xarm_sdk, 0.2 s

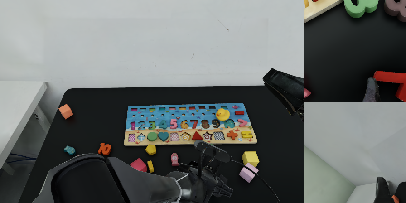R 301 -165 382, 76 64 12, 49 -44 -76, 39. L 293 -96 27, 47 -30 -83, -55 -84 0, 53. Camera 26 40 642, 68 2 -73, -3 -100 -5
right.set_servo_cartesian([301.2, -164.5, 382.0, -81.2, -40.1, -55.2])
right.set_gripper_position(327)
left.set_servo_cartesian([292.6, -96.0, 27.5, -179.7, -33.8, -33.4])
left.set_gripper_position(453)

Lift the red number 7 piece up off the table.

right.set_servo_cartesian([301.0, -164.4, 382.0, -81.2, -40.1, -55.2])
right.set_gripper_position(332)
left.set_servo_cartesian([300.4, -94.3, 17.2, -179.9, -33.7, -32.5])
left.set_gripper_position(452)
